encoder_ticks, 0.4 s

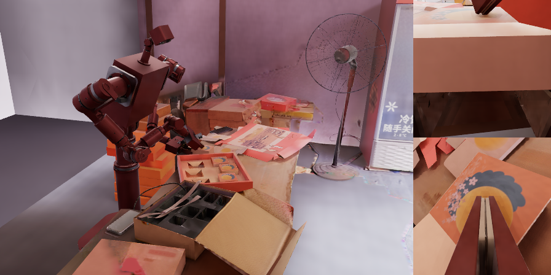R joints 145 -111 -145 -77 12 63 30, 268 194 65, 40 63 -67, 61 -73 -32, 0. L joints 94 81 -28 -84 106 64 -111, 208 199 19, 96 -3 -26, -4 -100 -1, 44. Camera 977 -1679 846, -32 88 -34, 94 34 0
3694,785,403,1168,2185,2769,2391,0,3114,2973,1727,1096,3256,2774,790,44

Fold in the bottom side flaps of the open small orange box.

3694,785,403,1168,2185,2769,2391,0,3113,2963,1722,1084,3247,2768,788,44
